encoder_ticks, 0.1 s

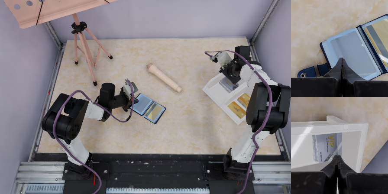R joints -7 106 74 -28 -1 -50, 435 -386 74, 50 -4 -86, 58 -73 37, 0. L joints -19 101 32 38 35 19, 338 96 33, 47 -78 -42, -85 -52 1, 0. Camera -158 15 962, 48 3 -87, 1 -100 -3
1964,3249,2895,1733,2039,1480,0,1826,3193,2415,2481,2450,2260,0

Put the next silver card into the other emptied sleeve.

1967,3224,2952,1654,2040,1478,0,1830,3194,2418,2469,2447,2264,0
